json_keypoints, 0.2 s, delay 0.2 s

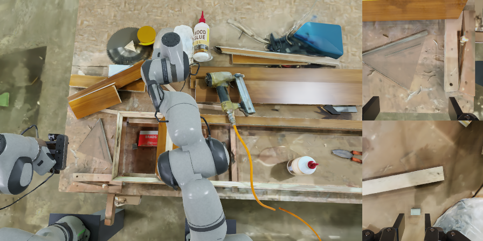R 736 -134 45, -1 0 -100, 81 58 -1, 29. L 327 283 202, 1 -18 -98, -100 0 -1, 88. Camera 244 -185 1323, 21 1 -98, 3 -100 0
{"right": {"points": [738.2, -134.2, 164.6, 716.4, -148.4, 44.9, 756.5, -119.7, 44.3]}, "left": {"points": [326.1, 304.5, 319.8, 273.3, 283.2, 201.2, 381.4, 283.2, 202.3]}}

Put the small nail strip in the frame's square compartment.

{"right": {"points": [737.0, -136.3, 152.0, 715.9, -150.7, 32.1, 756.4, -121.2, 31.9]}, "left": {"points": [325.9, 304.4, 319.9, 273.4, 283.0, 201.2, 381.2, 282.9, 202.5]}}
